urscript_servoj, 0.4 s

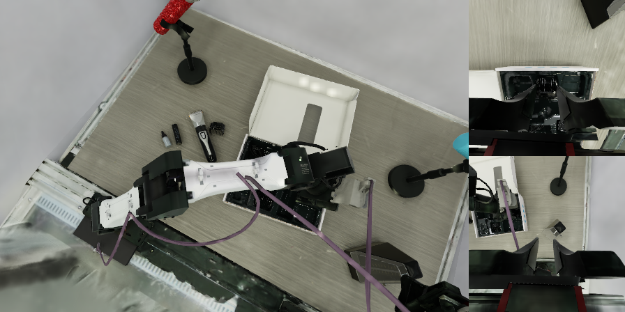R joints -19 47 69 -65 -15 -12, 200 -334 283, 76 1 -65, 1 -100 0, 35. L joints -51 136 119 -41 17 25, 322 -154 72, 8 -58 -81, -99 -15 1, 47. Camera 144 -3 770, 23 13 -97, 47 -88 -1
servoj([-0.3321, 0.8198, 1.2110, -1.1316, -0.2577, -0.2167]) # right
rq_move(153) # right
servoj([-0.8963, 2.3816, 2.0762, -0.7176, 0.2999, 0.4393]) # left
rq_move(121) # left

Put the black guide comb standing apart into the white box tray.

servoj([-0.3321, 0.8199, 1.2110, -1.1312, -0.2564, -0.2167]) # right
rq_move(151) # right
servoj([-0.8974, 2.3574, 2.0341, -0.6759, 0.2990, 0.4260]) # left
rq_move(78) # left
